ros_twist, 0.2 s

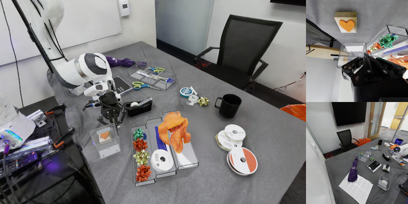R 349 -297 94, -23 -76 -60, 96 -28 0, 3. Camera 262 -714 603, 41 62 -67, 81 -59 -5

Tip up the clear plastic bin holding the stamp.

twist: {linear: {x: 0.005, y: 0.080, z: 0.025}, angular: {x: 0.68, y: -0.13, z: 0.00}}
gripper: {position: 0.000}
